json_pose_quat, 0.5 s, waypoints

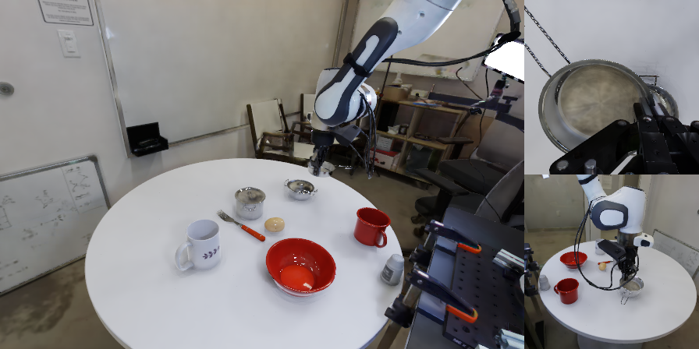R 576 -224 110, 1 -3 -100, -14 99 -3, 3. Camera 231 523 510, 55 -70 -47, -77 -64 6
{"arm": {"position": [0.576, -0.224, 0.110], "rotation": [0.005, -0.068, 0.998, -0.016], "gripper": 0.003}}

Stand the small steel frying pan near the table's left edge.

{"arm": {"position": [0.575, -0.005, 0.172], "rotation": [0.004, -0.334, 0.942, -0.013], "gripper": 0.000}}
